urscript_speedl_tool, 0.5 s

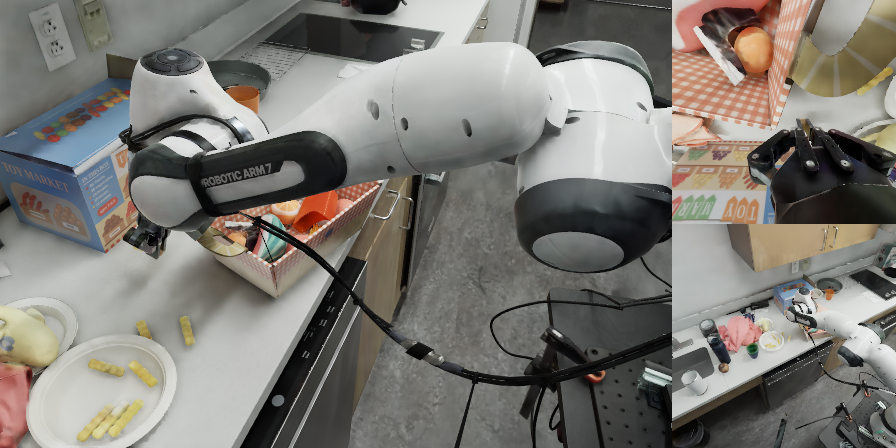R -286 570 612, -30 95 12, -37 0 -93, 11. Camera 819, 0 65 76, 100 0 0

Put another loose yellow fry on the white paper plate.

speedl(in_tool([-0.001, 0.000, -0.001, 0.00, 0.00, 0.00]), a=5)
rq_move(255)
